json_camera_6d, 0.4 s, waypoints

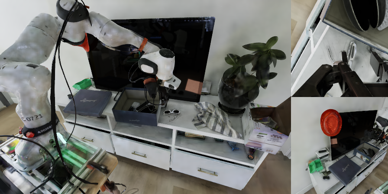R 104 26 899, 2 66 75, -23 -73 64, 42. Camera 906, -5 -83 -56
{"arm": {"position": [0.104, 0.026, 0.899], "rotation": [-0.972, 0.188, -0.141, -0.235, -0.731, 0.641], "gripper": 0.042}}

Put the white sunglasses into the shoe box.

{"arm": {"position": [0.142, 0.052, 0.916], "rotation": [-0.988, 0.116, -0.102, -0.154, -0.725, 0.671], "gripper": 0.042}}
